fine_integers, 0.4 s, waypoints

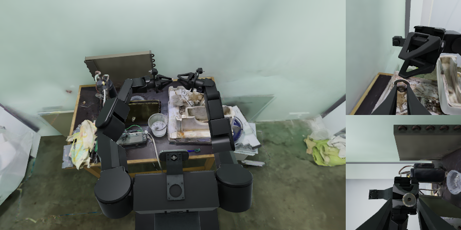R 623 -54 268, 41 91 0, 0 0 -100, 33. L 619 -2 259, 20 -98 -8, -98 -20 2, 12. Camera -119 -3 1198, 48 0 -88, -4 -100 -2
62346,-5410,26766,-15432,3291,-3328,3277,61853,-181,25894,14263,-11425,13024,1225

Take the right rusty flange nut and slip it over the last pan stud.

62313,-5348,26588,-15447,3317,-3326,3385,62058,4,26749,14243,-11635,13134,0
